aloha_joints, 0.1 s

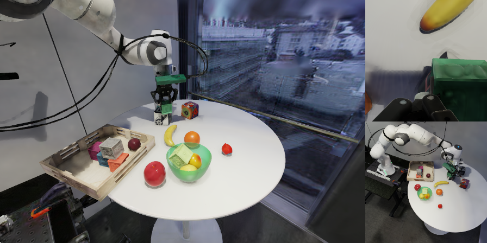R joints 13 42 2 -81 -2 123 -52, 706 179 109, 0 -2 -100, -93 37 -1, 45. Camera 260 -417 429, 60 64 -48, 72 -69 -1
[0.221, 0.731, 0.037, -1.409, -0.032, 2.146, -0.908, 0.51]

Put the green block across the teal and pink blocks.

[0.220, 0.716, 0.038, -1.425, -0.030, 2.147, -0.909, 0.06]
